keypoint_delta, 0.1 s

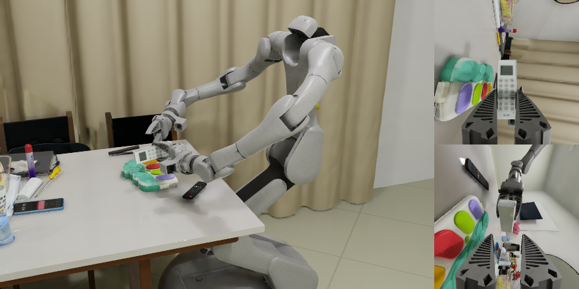R -268 678 1882, -24 14 -96, -5 -99 -13, 76. L -226 688 1802, -63 9 77, -13 -99 1, 53. Camera 827, 0 34 94, 100 0 0

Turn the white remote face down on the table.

R502502496500499498496490502 L494499509501498497497485501
